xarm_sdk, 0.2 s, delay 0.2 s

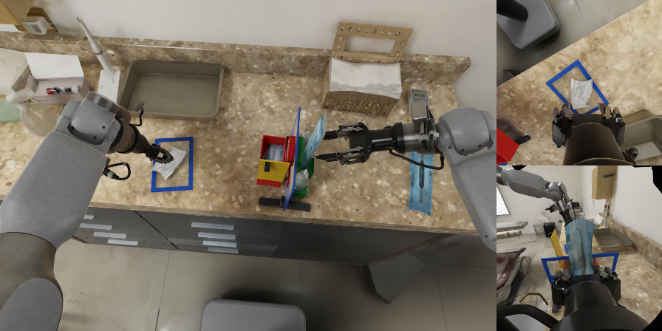R 546 -115 176, 5 89 -45, 100 -5 0, 49. L 555 297 69, 30 -15 -94, 45 89 0, 68. Camera 176 24 821, 43 3 -90, 8 -100 0
right.set_servo_cartesian([545.6, -114.7, 176.2, -179.8, -63.0, 86.7])
right.set_gripper_position(474)
left.set_servo_cartesian([554.7, 296.9, 69.2, 180.0, 19.9, 153.0])
left.set_gripper_position(657)

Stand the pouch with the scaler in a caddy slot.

right.set_servo_cartesian([544.9, -115.3, 162.8, -179.7, -62.9, 86.6])
right.set_gripper_position(50)
left.set_servo_cartesian([554.8, 297.2, 69.3, 180.0, 19.9, 153.0])
left.set_gripper_position(663)
